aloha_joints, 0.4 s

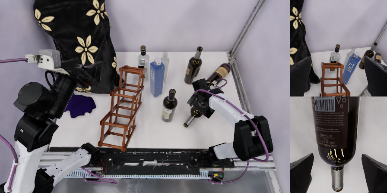R joints 16 81 49 -43 19 55, 262 -257 76, 34 -24 -91, -66 -75 -5, 84. L joints -33 47 88 -31 -15 -8, 213 214 538, 94 -30 16, -33 -93 19, 84. Camera -160 12 968, 49 3 -87, 1 -100 -3
[-0.573, 0.823, 1.536, -0.545, -0.261, -0.147, 1.00, 0.272, 1.415, 0.863, -0.745, 0.336, 0.967, 0.99]

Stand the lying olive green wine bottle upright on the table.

[-0.573, 0.823, 1.536, -0.545, -0.261, -0.147, 1.00, 0.190, 1.552, 0.777, -0.456, 0.298, 0.871, 1.00]
